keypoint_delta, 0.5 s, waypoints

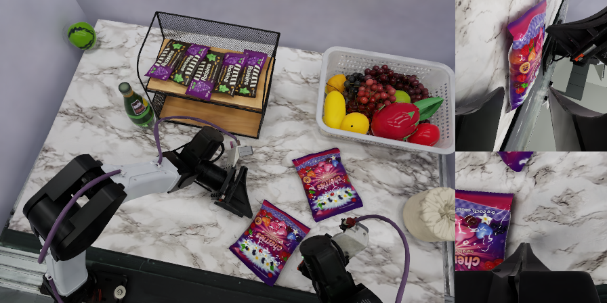R 190 748 1, 12 84 52, 85 18 -49, 0. L 35 735 102, 84 37 -41, 34 -93 -15, 54. Camera 779, -1 94 33, 100 1 0

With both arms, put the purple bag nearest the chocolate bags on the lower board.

R495519503493496505493497506 L515517490506499510500506510
